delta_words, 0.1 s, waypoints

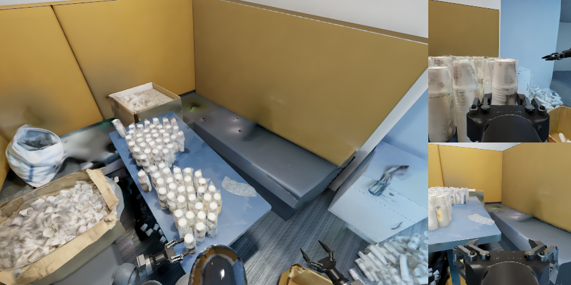R 491 997 316, -32 26 91, 94 -2 34, 103. L -82 1032 323, 86 14 49, 49 0 -87, 52. Camera 1431, 3 71 70, 100 -4 0

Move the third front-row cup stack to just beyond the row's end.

L right 2 away 1 tipaway 0 close 20
